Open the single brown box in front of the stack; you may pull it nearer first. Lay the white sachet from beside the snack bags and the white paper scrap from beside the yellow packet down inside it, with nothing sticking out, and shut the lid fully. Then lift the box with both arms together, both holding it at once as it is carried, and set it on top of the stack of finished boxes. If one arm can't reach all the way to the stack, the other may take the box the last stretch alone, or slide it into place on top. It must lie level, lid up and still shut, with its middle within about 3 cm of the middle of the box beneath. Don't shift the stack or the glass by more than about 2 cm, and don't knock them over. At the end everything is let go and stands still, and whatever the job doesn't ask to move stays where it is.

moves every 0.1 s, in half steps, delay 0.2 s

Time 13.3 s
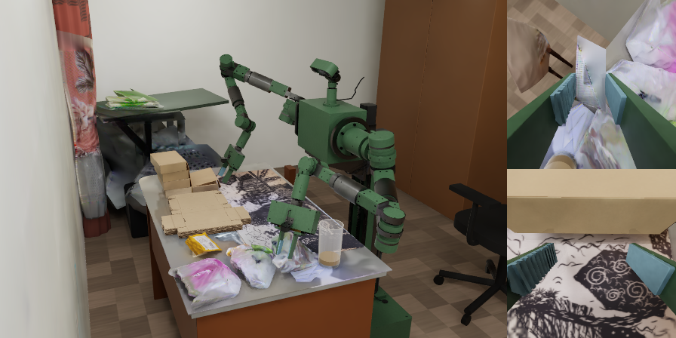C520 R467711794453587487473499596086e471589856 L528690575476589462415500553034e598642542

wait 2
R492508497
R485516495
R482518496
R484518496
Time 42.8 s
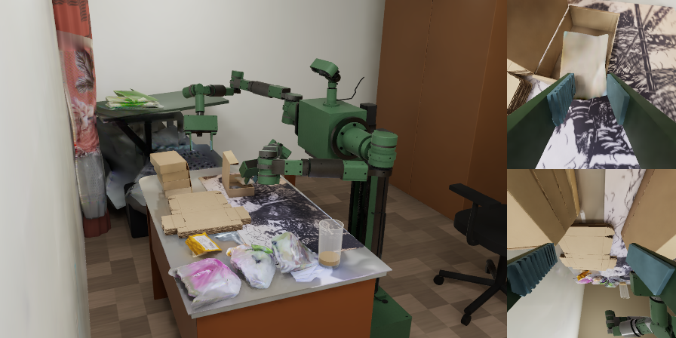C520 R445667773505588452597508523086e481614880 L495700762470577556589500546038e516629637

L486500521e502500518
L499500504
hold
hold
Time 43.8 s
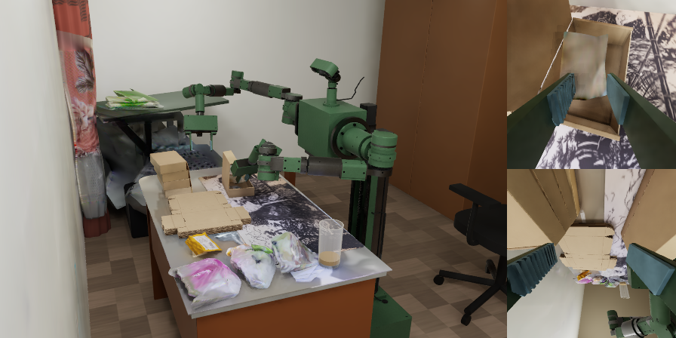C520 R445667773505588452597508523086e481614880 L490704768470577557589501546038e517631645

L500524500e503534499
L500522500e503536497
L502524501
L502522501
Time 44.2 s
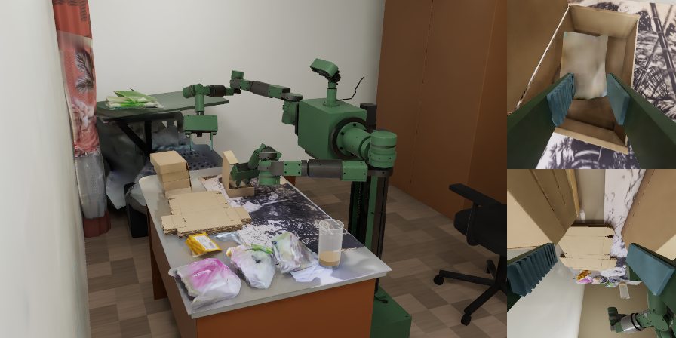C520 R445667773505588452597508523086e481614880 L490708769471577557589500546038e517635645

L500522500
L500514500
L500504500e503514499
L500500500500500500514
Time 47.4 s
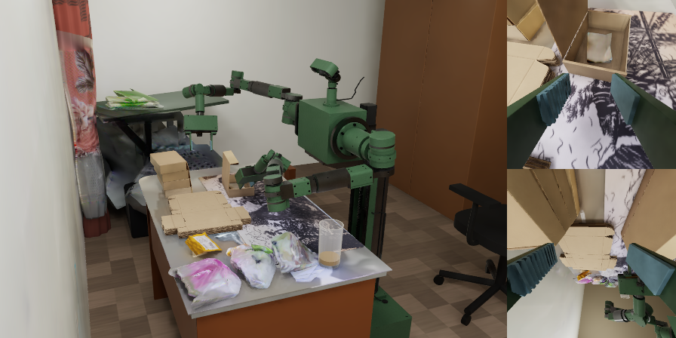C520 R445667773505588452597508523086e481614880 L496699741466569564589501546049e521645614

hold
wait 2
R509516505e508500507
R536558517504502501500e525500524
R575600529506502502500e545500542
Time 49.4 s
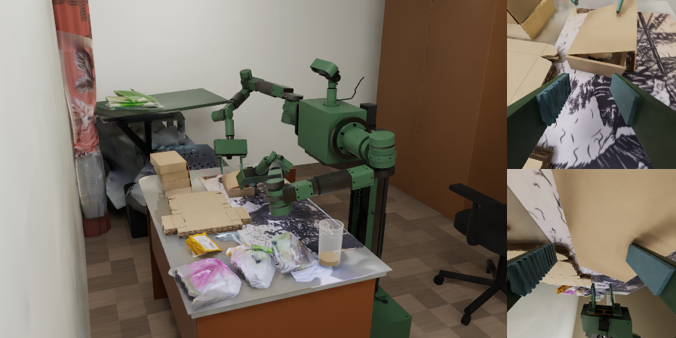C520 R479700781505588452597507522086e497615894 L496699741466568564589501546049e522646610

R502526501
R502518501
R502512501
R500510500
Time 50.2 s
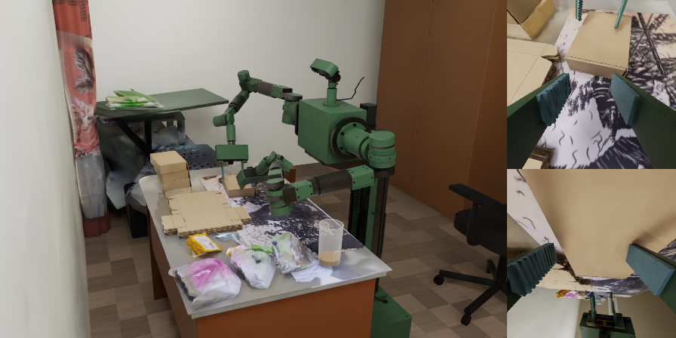C520 R480705780505587451597507521086e497616893 L496699741466568564589501546049e522646610

R499478502499500502490
R500476500499500502489
R500476500500500500482
R498474499500500500486
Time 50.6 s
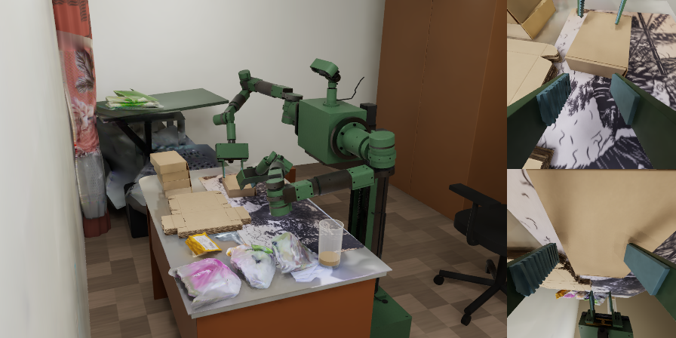C520 R480702781505588452597507522073e498615894 L496699741466568564589501546049e522646610

R500476500500500500481
R501476498500500500485
R500486500500500500494
R500496500
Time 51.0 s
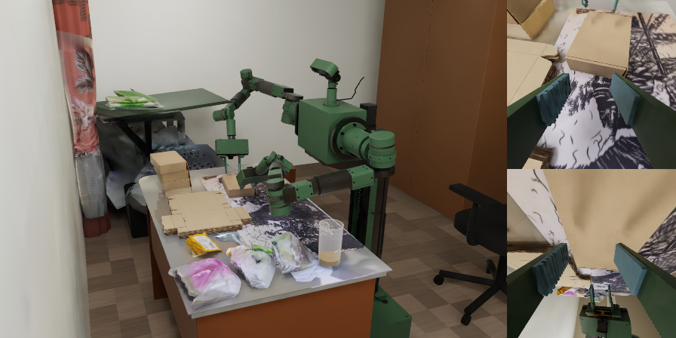C520 R480697781505588452597507522052e498615894 L496699741466568564589501546049e522646610

hold
hold
R495504513e512500509
R485514548502500501500e540502525
R480526584e572506541
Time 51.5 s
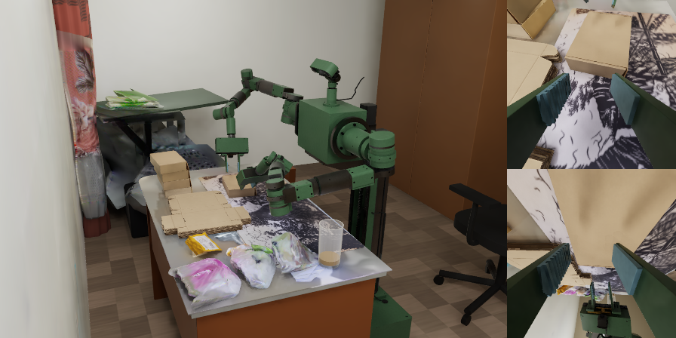C520 R480696782505588452597507523051e502615896 L496699741466568564589501546049e522646610

R486534603e593514548
R495536602e596524545
R502532582e583526534
R507522551496502499500e555518520
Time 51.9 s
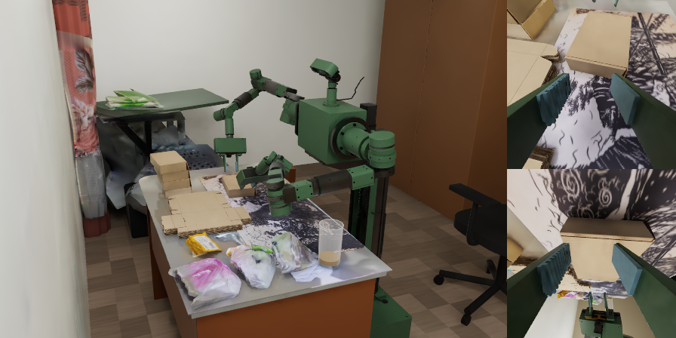C520 R477704803504588453597508523051e516617903 L496699741466568564589501546049e522646610

R505512521e523506508
R502504505
hold
hold
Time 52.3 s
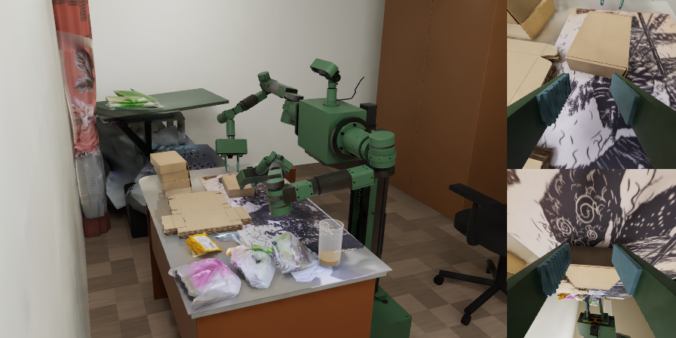C520 R478706808505587452597507522051e524620907 L496699741466568564589501546049e522647610

hold
R501504496 L498510506502498501460
R503508492 L494518511505496504460
R503510492 L493522512505494504467
R503512492 L493522512506494502486
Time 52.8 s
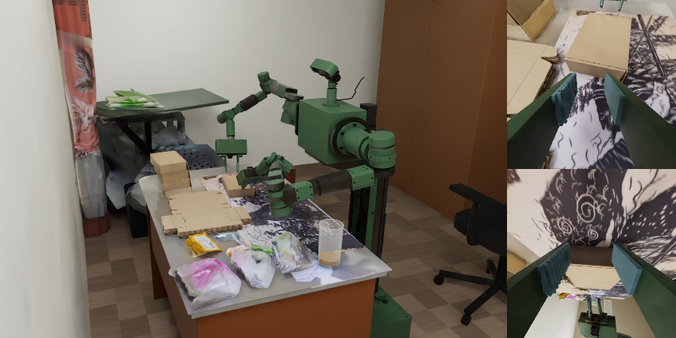C520 R478706807504587451597508522051e524620906 L495699742464566566588501547014e523650611

R503512492 L493522512506494502500
R503510492 L493522512506494502500
R503510491 L495522513506494502500
R503512491 L493522512505494504500
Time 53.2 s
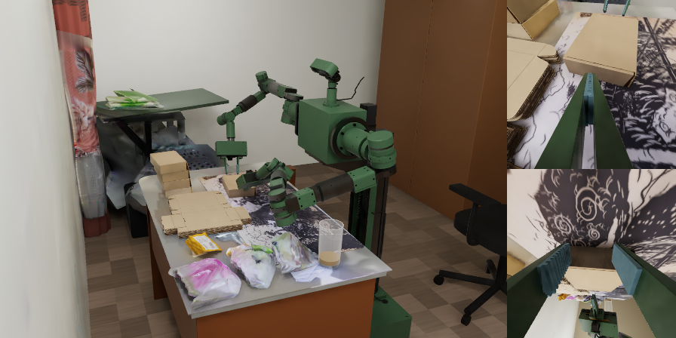C520 R478709805504587451597508522051e521619905 L494704745459562567586501552000e526661613

R503512492 L493522512505494504500
R503510492 L495522513506494502500
R503508491 L495522513506494502500
R504508489 L493520512505494504500
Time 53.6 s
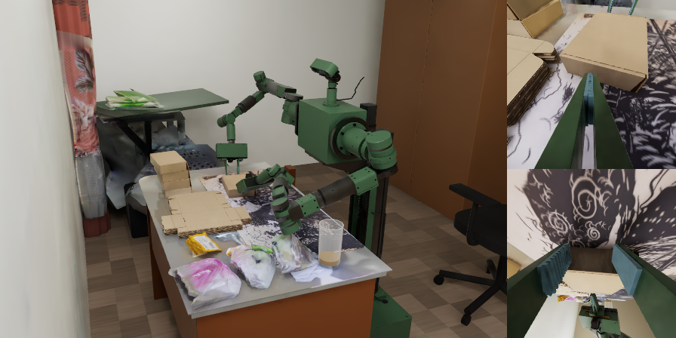C520 R479711804504587451597508522051e518618905 L492709747455559567583501556000e529669616

R504508489 L494518517
R504508489 L497516520
R504504489 L498508518
R502502488 L497502514
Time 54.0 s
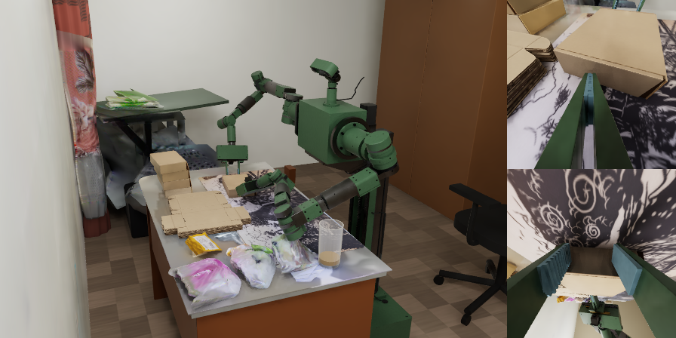C520 R479713802504587451597508522051e516618904 L491712750452557566582501558000e531674618

R502500490 L498500510
R503498491 L499500508
R503496492 L499498508
R503494492 L499496508
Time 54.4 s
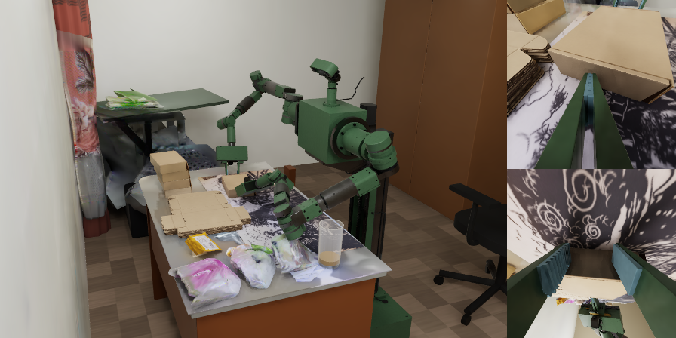C520 R479713802503588453597508522051e515618903 L490712751451558566581502558000e530674620

R503484492 L502486507
R502476494 L500476506
R502472494 L500472506
R498470495 L498470506
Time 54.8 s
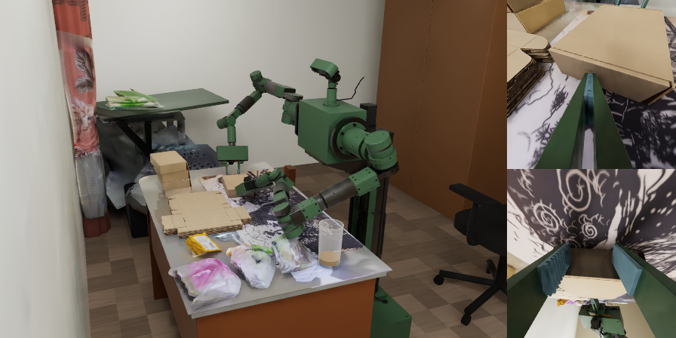C520 R480711802504588454598506520051e516618903 L489711751452559565581502559000e529672620

R494472494 L494472504
R489474494 L490472505
R488474493 L488474504
R486476493498496499500 L486474503
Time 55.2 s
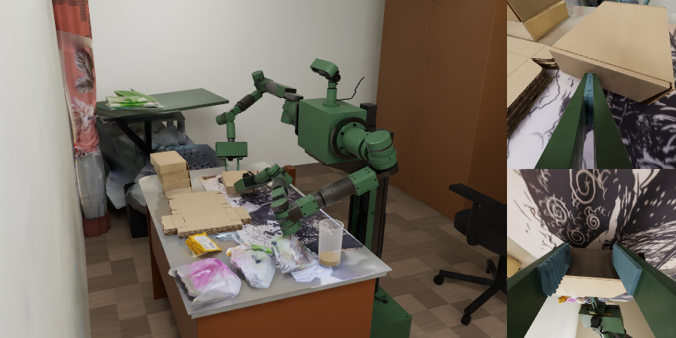C520 R478707802504588454598506520051e516618904 L488707751452559565581502559000e528669620

R485476495 L486476503
R483478494 L485476505502500501500
R483478494497496501500 L485476505
R483478494 L485478505502498501500
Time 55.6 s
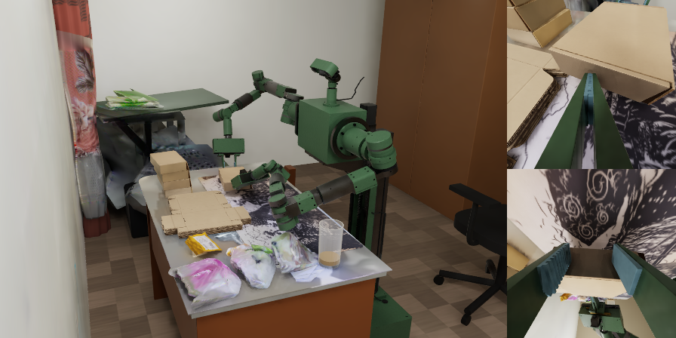C520 R474703802505588454598506521051e515618903 L484703751451559564580501559000e526665621

R483478494 L483478505
R483480494500496500500 L483478505
R482480491 L483478505
R484480492 L483480505
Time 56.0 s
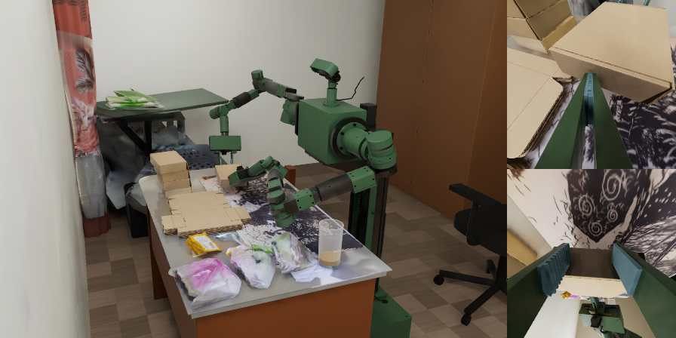C520 R470699802505589454597506522051e513617902 L481699751450559564580501561000e524661621

R483478494 L483478505
R483478494497496501500 L485478505
R483480494 L483478505502500501500
R481480493 L483478505
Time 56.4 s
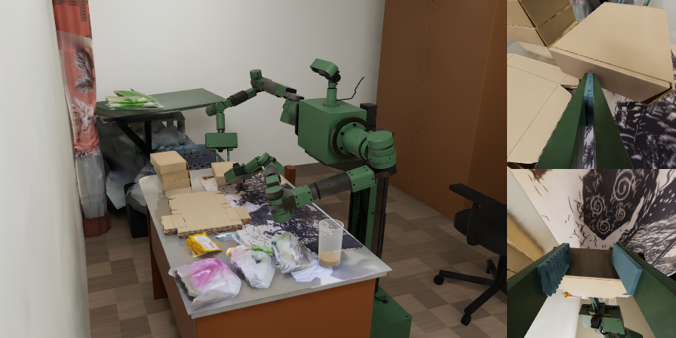C520 R466695801505589454597506523051e510616901 L477695750450559564579501561000e523657621

R481478493 L483478505
R483480494498496499500 L483478505502500501500
R483480494 L483478505
R483480494 L483478505500500500500
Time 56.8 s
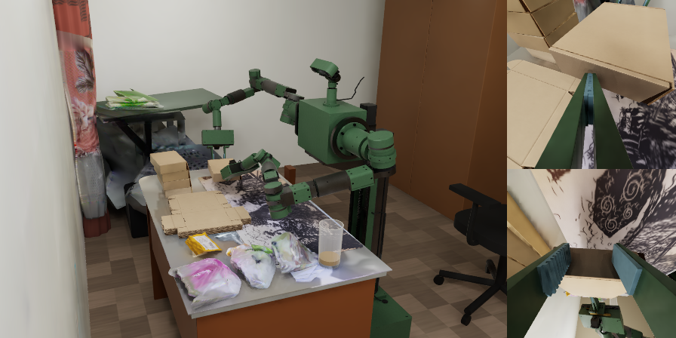C520 R461692801506589454597506524051e508615900 L473691750450559563579501562000e521653622

R484478492497496501500 L483478505
R484478492 L483478505
R483480494 L483478505502500501500
R481480493498496499500 L483480505
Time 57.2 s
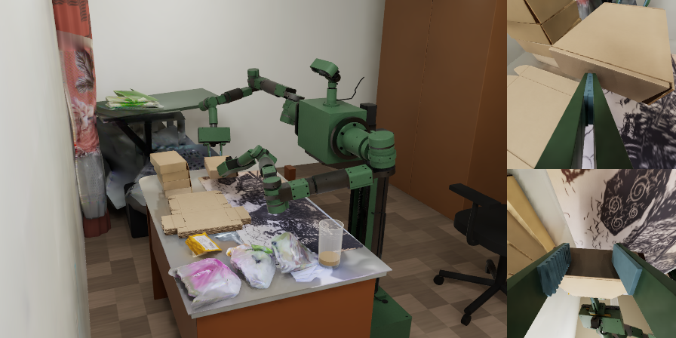C520 R457688801506589454597506524051e505614898 L468687750449559563578501562000e520649623

R483478494 L485480505
R484478492 L483478505502500501500
R484480492497496501500 L483478505
R483480494 L483478505502498501500
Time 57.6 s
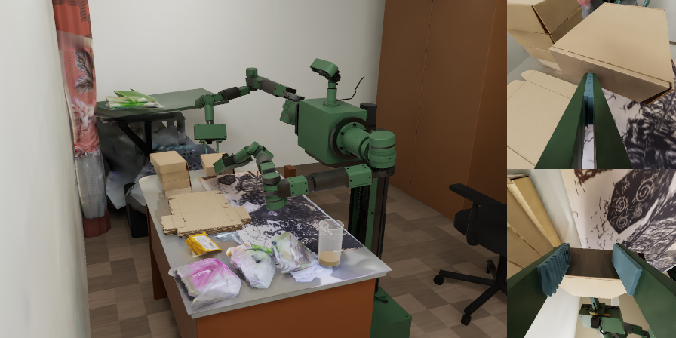C520 R453684801506589454597506525051e503613897 L465684750449559563578501563000e519646623

R491486495 L492486505
R500494494 L500494506
R503496492 L502496505
R502496494 L503496503
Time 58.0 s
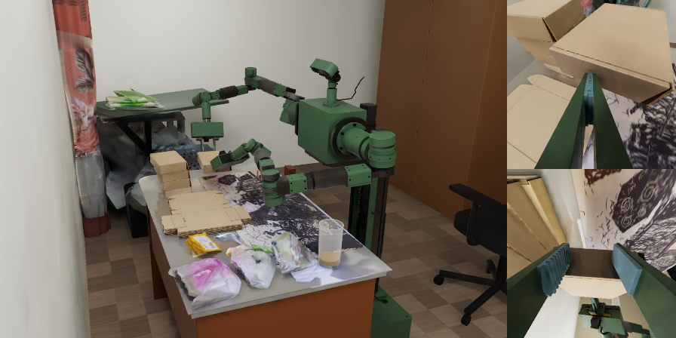C520 R450682801506588454596506526051e501612895 L463682750448559562577501564000e519644624

R504496495 L502496505
R505496493 L502496505
R502496494 L502496505
R502496494 L502496505
R504496495 L501496504
R504496495 L502496505
R504496495 L502496505
R505496493 L502498505
R503496492 L502496505
R496488494 L494488504
R488480493498496499500 L488480504
R486476493 L488476504
R486476493 L486476503
R486478493 L485476505
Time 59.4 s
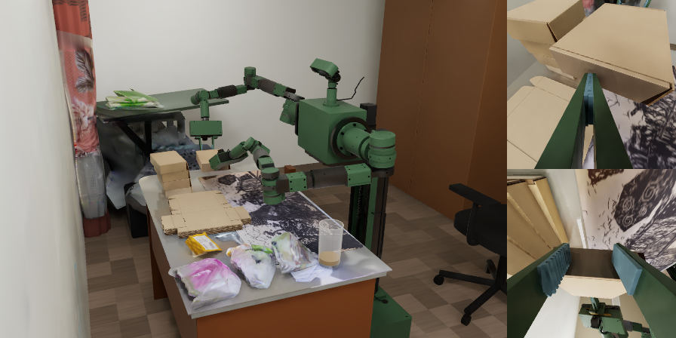C520 R448680801507588454596506526051e500612894 L460679750448559562577501564000e518641624

R486478493497496501500 L485476505
R486476493 L485476505500500500500
R485476495 L485476505
R486476493498496499500 L485476505501500503500
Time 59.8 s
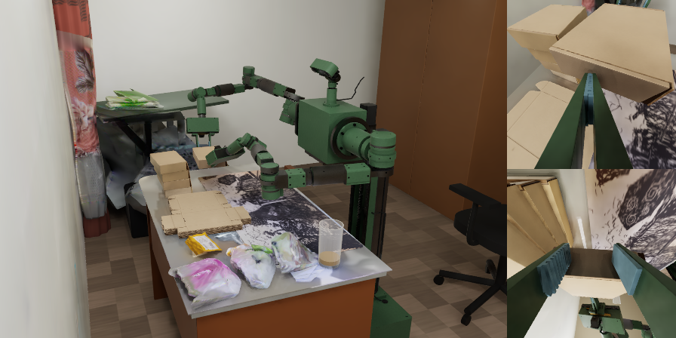C520 R443675801507588454596506527051e497610892 L456675750448559561577501564000e518637625

R484476492 L485476505
R483478494 L485478505
R483480494498496499500 L483480505502500501500
R481482493 L482482504
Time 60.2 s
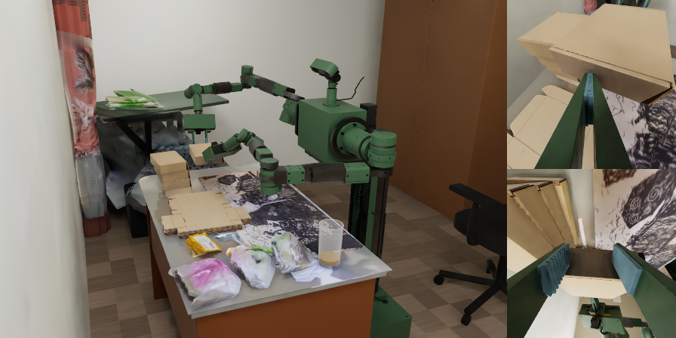C520 R439671800508588454596506528051e494609890 L453671750447559561576501565000e517633626

R480482491 L482482504
R480482491497496501500 L482482504500500500500
R479484493 L479484505
R479488494498496499500 L479486505502498501500
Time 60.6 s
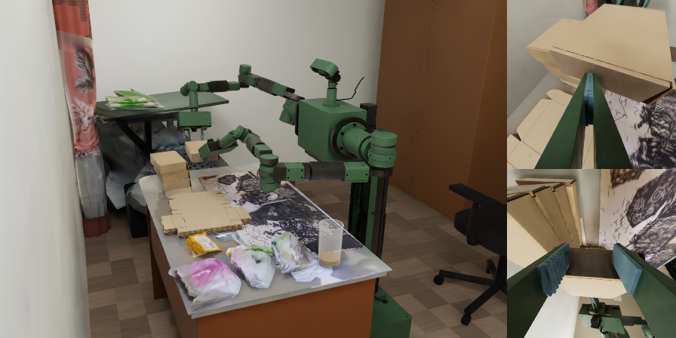C520 R435668800508588454596506528051e492608888 L449668750447559561576501565000e517631628

R477488492 L479488505
R477490492498496499500 L479490505e498480510
R477492494 L477492505e498480510
R476492491497496501500 L477492505502498501500
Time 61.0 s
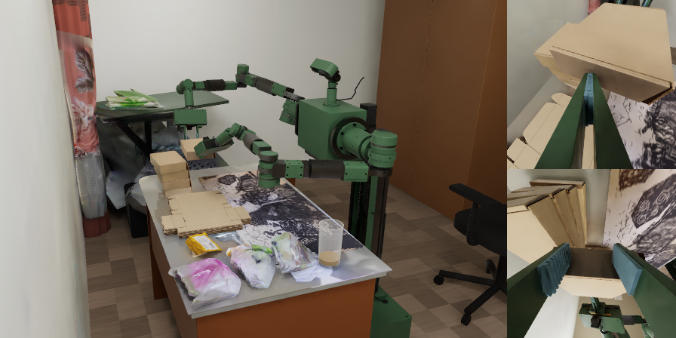C520 R429666800509588454595506530051e488607884 L443666750446559560575501567000e517628630

R476494491 L477494505
R477496494500496500500 L477496505
R477496494 L479496505
R476498491498494499500 L477498505
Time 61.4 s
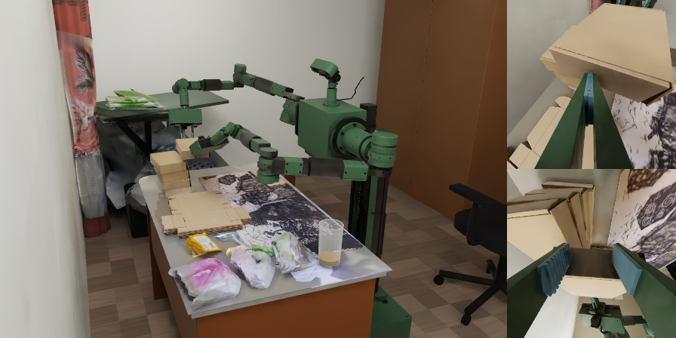C520 R423666800509588454595507531051e484606881 L438665750445558560574501567000e516626632

R477498492 L477498505500498500500
R477498492 L477498505
R477496492 L479498505
R476498491 L477498505
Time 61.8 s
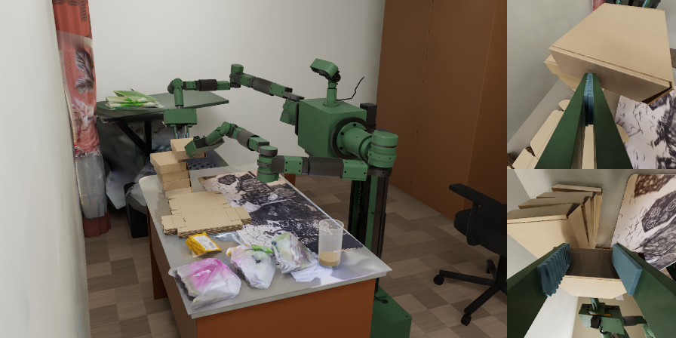C520 R417666799509588454595507532051e480606877 L433665750444559559573501568000e516626635

R475498493498494499500 L477498505502498501500
R477498494 L477498505
R477498492 L477498505e500490517
R477498492 L477498505e500490517
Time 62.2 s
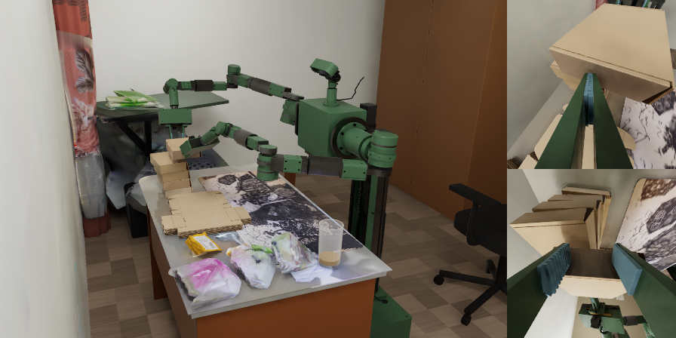C520 R411666799510588454594506533051e476606872 L428666749443558558572501569000e516626639

R476498491 L477496505
R475498493497496501500 L477498505502498501500
R475498493 L477498505
R475498493498494499500 L476498506
